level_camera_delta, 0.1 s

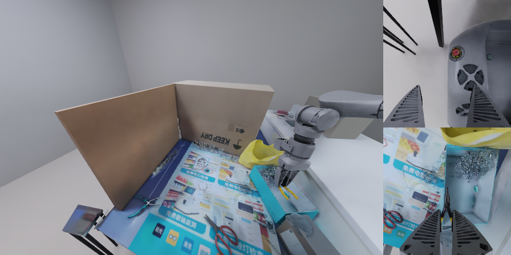R 430 479 316, 0 100 -9, 100 0 6, 27. L -255 957 -16, 0 97 26, 100 -1 1, 119. Base. Camera 667, 0 49 87, 100 -1 0

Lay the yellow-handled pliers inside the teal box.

R515488500501497500473 L500500500 B500500500
